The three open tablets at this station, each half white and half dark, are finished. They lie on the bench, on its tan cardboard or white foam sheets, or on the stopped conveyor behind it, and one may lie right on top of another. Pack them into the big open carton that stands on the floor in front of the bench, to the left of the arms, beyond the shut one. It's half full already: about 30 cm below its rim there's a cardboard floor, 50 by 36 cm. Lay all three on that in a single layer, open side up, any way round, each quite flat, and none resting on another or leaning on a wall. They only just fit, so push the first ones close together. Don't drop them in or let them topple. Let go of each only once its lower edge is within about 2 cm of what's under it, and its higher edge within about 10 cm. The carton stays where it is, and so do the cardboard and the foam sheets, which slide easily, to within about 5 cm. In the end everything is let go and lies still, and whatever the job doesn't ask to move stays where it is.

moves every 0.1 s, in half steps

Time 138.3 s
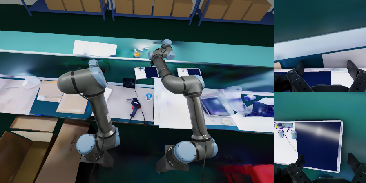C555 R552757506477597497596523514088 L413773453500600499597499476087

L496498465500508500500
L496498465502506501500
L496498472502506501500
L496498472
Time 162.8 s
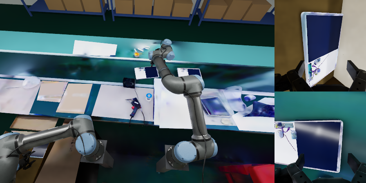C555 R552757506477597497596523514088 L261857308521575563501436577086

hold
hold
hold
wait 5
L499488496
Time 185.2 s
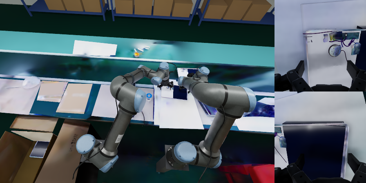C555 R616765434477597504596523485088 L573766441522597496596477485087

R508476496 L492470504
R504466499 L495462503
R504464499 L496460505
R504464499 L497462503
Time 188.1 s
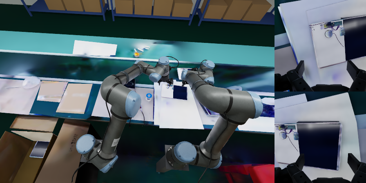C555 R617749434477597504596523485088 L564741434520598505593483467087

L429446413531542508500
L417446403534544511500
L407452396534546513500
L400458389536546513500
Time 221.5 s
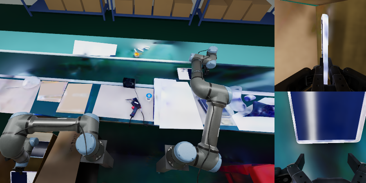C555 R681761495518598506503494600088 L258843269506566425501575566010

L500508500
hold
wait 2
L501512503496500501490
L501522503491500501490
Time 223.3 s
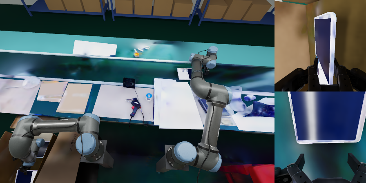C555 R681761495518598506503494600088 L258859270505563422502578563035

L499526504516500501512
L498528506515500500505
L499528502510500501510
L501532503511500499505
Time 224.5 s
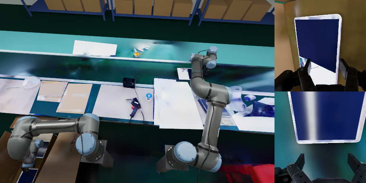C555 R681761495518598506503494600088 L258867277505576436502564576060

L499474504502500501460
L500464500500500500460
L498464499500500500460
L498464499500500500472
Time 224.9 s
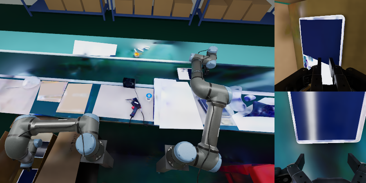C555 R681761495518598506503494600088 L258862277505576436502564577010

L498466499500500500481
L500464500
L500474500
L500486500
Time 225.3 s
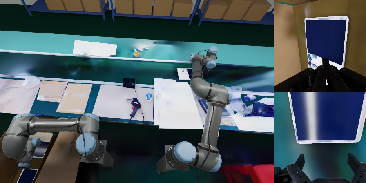C555 R681761495518598506503494600088 L258856277505576436502564577000

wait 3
L498498499
L499500496501502496500
L499502491502506492500
L498504485505512489500
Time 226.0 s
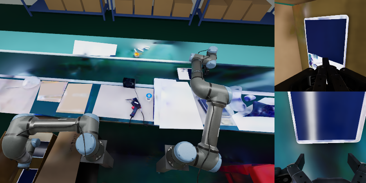C555 R681761495518598506503494600088 L258856276506577436506563577000

L500506481507516485500
L501508475508518481500
L503508471509520478500
L502510467512524474500
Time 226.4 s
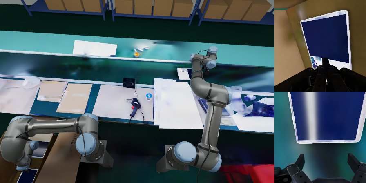C555 R681761495518598506503494600088 L258857273508579439520559578000

L502512465515528473500
L499510462515530473500
L500510460515532471500
L500510458517534472500
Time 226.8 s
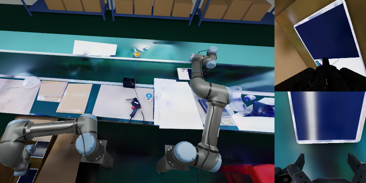C555 R681761495518598506503494600088 L258860265511583445547544576000

L503512457520536470500
L505512456520538470500
L503510455520540470500
L504510453521542473500
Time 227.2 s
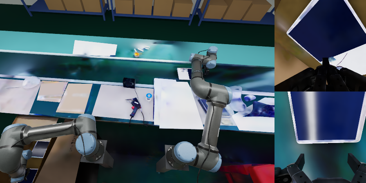C555 R681761495518598506503494600088 L259861258515586452569526568000

L504510453520542475500
L506510454522542477500
L505508456522542477500
L505508456521540479500
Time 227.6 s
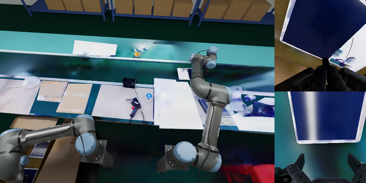C555 R681761495518598506503494600088 L260863250516590460587506549000

L503506457520540481500
L504506459520538483500
L506506462519538485500
L505506464517536486500
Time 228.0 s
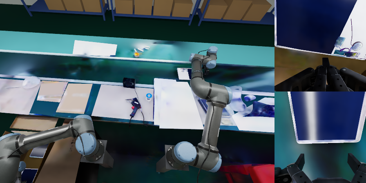C555 R681761495518598506503494600088 L261865242518593468597489523000

L506506468516532490500
L505504470513528492500
L506506475513526492500
L505504478511522493500
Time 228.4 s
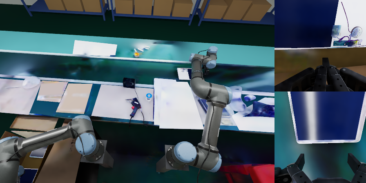C555 R681761495518598506503494600088 L262865237518595473598483504000

L503502482510518495500
L505504489507512498500
L502502492505508497500
hold
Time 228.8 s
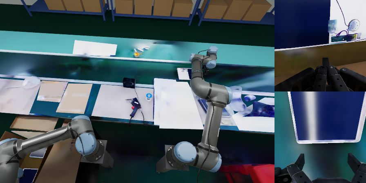C555 R681761495518598506503494600088 L262865235518595475598481496000

hold
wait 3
R505510497497498501500 L502506501
R509520497 L504512501
R512528495497498501494 L504516501
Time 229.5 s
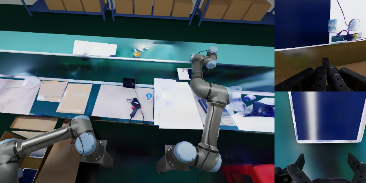C555 R682763495517598505502494600088 L262866234518595475598481495000

R513532493499500502494 L505516504
R508532494499500502492 L505520504
R508534496 L507526504
R503534497 L507526504500498500500
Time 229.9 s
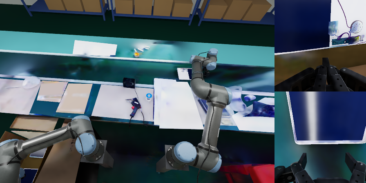C555 R683767495516598505502494600080 L263870235518595475598481495000

R503534497497500501500 L505520504
R501534496 L505516504
R501534498497500503500 L505516504
R488522498500500508500 L504512514506498495500
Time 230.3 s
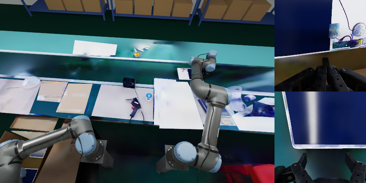C555 R683772494515599504502495600080 L264872235518595476598481496000

R475514499500500513500 L503508524511498493500
R468504501500500515500 L501504530511498491500
R468500501500500515500 L503502532511498493500
R468498501500500515500 L501500532509498492500
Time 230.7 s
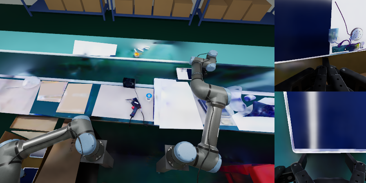C555 R679773495508600505503495600080 L264873239522596481597477496000

R465506498500500515500 L503500532511498491500
R468504496499500510500 L497498530511498493500
R467500498500502508500 L501500532511496493500
R466498500 L501502532510496495500
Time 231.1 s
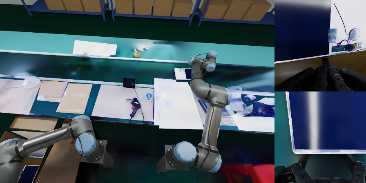C555 R672774494500600504503496600080 L264872245528595489596472497000

R466498502 L501500532510498495500
R466500500 L503502532509498497500
R466498500 L503502532508498496500
R466498500501500503500 L501500532
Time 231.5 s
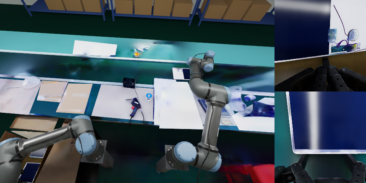C555 R667774494500600504504496600080 L265873250530595494595470497000

R466498500 L501500532505500497500
R466498500 L501500532
R466498502 L501500530505500497500
R466498502500502500500 L501498525
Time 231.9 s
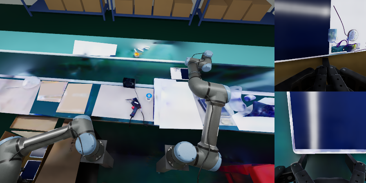C555 R660774494498600505504495600080 L265873256531595497595469496000

R466500502 L502498521
R466498500 L499498516501498498500
R466498500 L499500516
R466498500 L500500521503498499500
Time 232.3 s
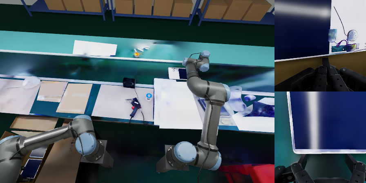C555 R654774494499600505505495600080 L265872258532595498595468497000

R466498502 L502502526
R468498503500502500500 L502502526
R466498500 L500498519
R466500500 L500500515
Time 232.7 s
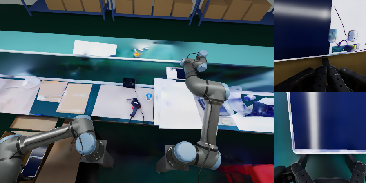C555 R649774495499600505506496600080 L265873261532595498595468497000

R466500500 L500500515
R468498503 L499494510
R466498502 L499486504
R466498502 L498480499
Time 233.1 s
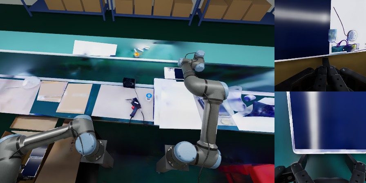C555 R643774495499600505506496600080 L265871261532595498595468497000

R468498501 L499480497
R475498501 L499474496501500498514
R479498502 L501470496501500498505
R482498503 L501466498
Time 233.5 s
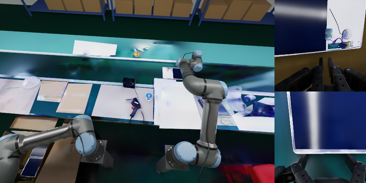C555 R639774495499600505506496600080 L265867260533595499594467497012

R483498501 L503466499500500500493
R483500501 L503466499
R481500500 L503466499
R481498500 L503466499
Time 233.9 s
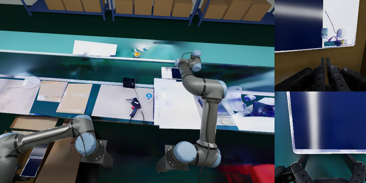C555 R635774495499600505506496600080 L265861260532595499595468497005

R485498500 L502472501
R480498502 L504474499500500500519
R474500502 L504472499500500500519
R466500502 L504468499500500500517
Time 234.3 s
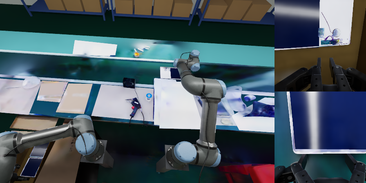C555 R632774495499600505506496600080 L266856260532595499595468497022

R466498502 L503466499
R466498502 L504468499
R466498502 L504466499
R466500502 L504466499
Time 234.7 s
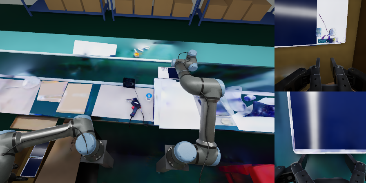C555 R626774496499600505506496600080 L266850260532595499595468497024

R470498501 L504472499
R470498501 L504472499501502498519
R468498501 L506472500501502498519
R465498504 L506466500500500500518
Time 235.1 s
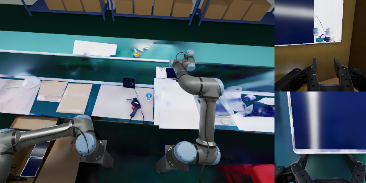C555 R620774496499600505506496600080 L267845260533594499594467496040

R466498502 L506466502500500500505
R466498502 L504466499
R466500502 L504468499
R466500502 L504468499
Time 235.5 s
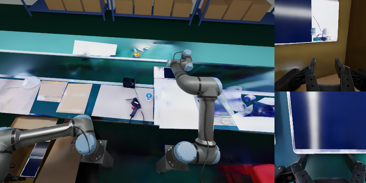C555 R614774497499600505506496600080 L268839260533595499594467496043

R472498502 L504472499
R470498501 L504472499500500500518
R470498503 L504470499500500500518
R466500502 L504466499500500500516
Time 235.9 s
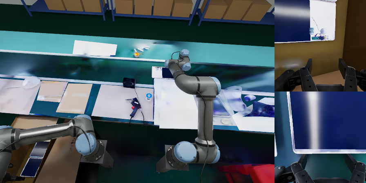C555 R609774497499600505506496600080 L268834260532595499595468496057

R466498502 L506466502
R466498502 L506468500
R466498502 L506468500
R466500502 L504468499
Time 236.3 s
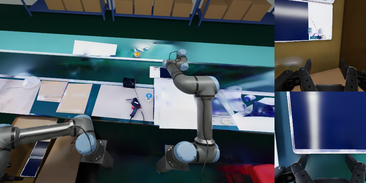C555 R603774497499600505506496600080 L269828260532595499595468496061

R470498501 L504472501
R470498501 L506472500500500500514
R470498501 L508470500500500500514
R466500502 L508466500500500500513
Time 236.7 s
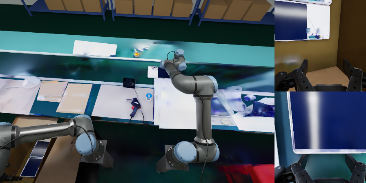C555 R597774498499600505506496600080 L270823260532595499595468497074

R466500502 L506468500
R466498502 L508468500
R466498500 L508468500
R466498502 L508466500
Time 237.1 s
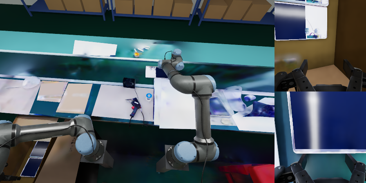C555 R592774498499600505506495600080 L271817260532595499595468497074

R472500502 L506472500
R472500502 L509472499501500498509
R470500503 L509472499501500498509
R465500504 L511468499500500500508
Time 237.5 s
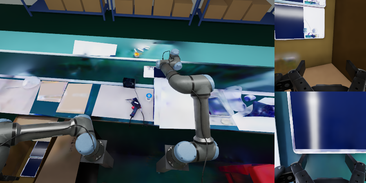C555 R586774498499600505506495600080 L272812259533595499594467497084

R466500502 L510470501
R466500502 L510470501
R464502501 L510468501
R466502502 L510468501
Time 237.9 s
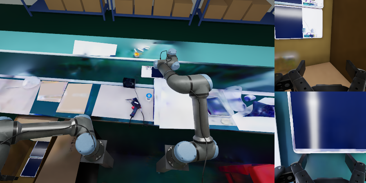C555 R580773499499600505506495600080 L274806260532595499595468497083

R472502502 L510472501
R472502502 L511474499
R468504501 L513472500
R466504502 L513470500
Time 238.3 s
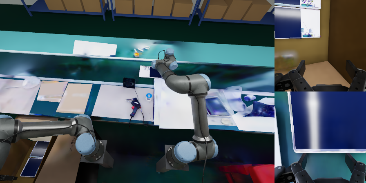C555 R575773499499600505506495600080 L276801260532595499595468497083

R466504502 L512470502
R466504502 L515470500
R466504502 L515468500
R466504502 L515468500
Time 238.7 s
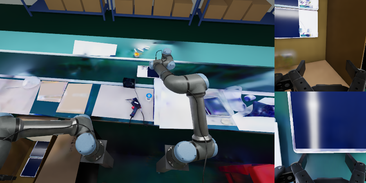C555 R569773499499600505506495600080 L278796260532595499595468497083

R472504502 L510474501
R485498500 L512474502
R498494499 L513474500
R504488499 L516468501
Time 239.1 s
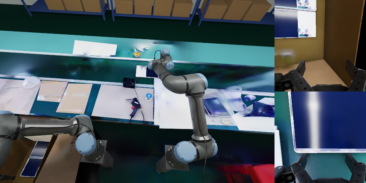C555 R566773499499600504506496600080 L279791260532595499595468497083

R506482500501502498500 L515470500
R506480500 L516468501
R506482500 L515470500
R504484499 L515470500
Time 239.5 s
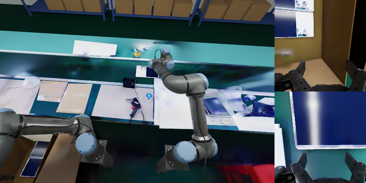C555 R567770499500600505506495600080 L282785260532595499595468497083

R506486502 L512476502
R506482502499500497500 L512476502
R504480501 L514474502
R502476501 L515470500
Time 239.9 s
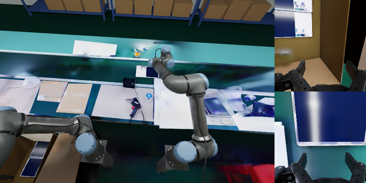C555 R568767499501600504506496600080 L284781260532595499595468497083

R497476501 L516470501
R499476502497500501500 L515470500
R499476502 L516470501
R499476502 L515468500
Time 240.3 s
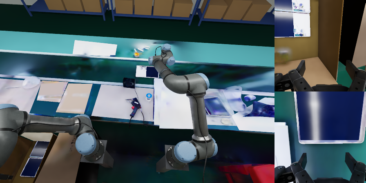C555 R568763500500600503506497600080 L286776260532595499595468497083

R501488498 L513476500
R502482501498500499508 L512476502
R502480501498500499508 L515476500
R502476501498500499508 L516468501
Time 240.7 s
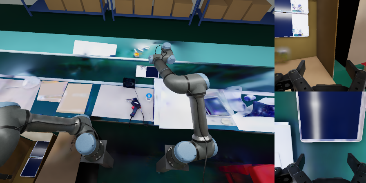C555 R568760499500600501506499600087 L289770260532595499595468497083

R503482499 L515468500
R502476501 L514470502
R501476503497500501500 L516470501
R502476501 L516470501
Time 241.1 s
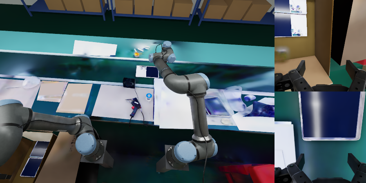C555 R568756499500600500506500600088 L291765260532595499595468497083

R501482503 L513476500
R501496498 L506488502
R500496500 L504498501
hold
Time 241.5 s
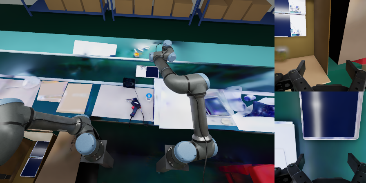C555 R568755499500600500506500600088 L292763260532595499595468497083

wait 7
R499500502500506500500
R497502503499516502500
R492502504499524504500
R490506505500532506500
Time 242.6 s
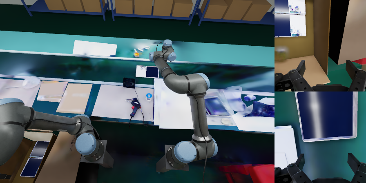C555 R567754500498600500517500599088 L292763260532595499595468497083

R489508507500538506500
R487510508498544506500
R485510508496548505500
R485510508496552507500
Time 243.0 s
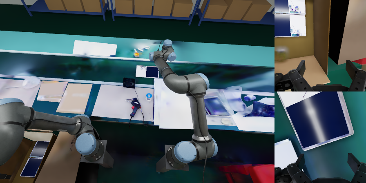C555 R564755501495600500543502590087 L292763260532595499595468497083

R482508509498556508500
R482508511497560510500
R482508511495562509500
R482510511493562510500
